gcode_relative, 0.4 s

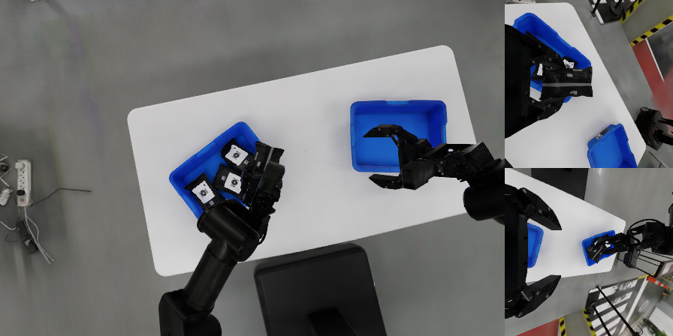R 495 -83 350, 26 60 -76, 94 2 34, 103. L 513 169 194, 49 -18 -85, -51 -85 -12, 69. Camera 459 209 1233, 7 -1 -100, -21 -98 0

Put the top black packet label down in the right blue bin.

T2 G91 G1 X-1.7 Y-43.8 Z27.8 A0.9 B-3.5 C-16.1 S47.7
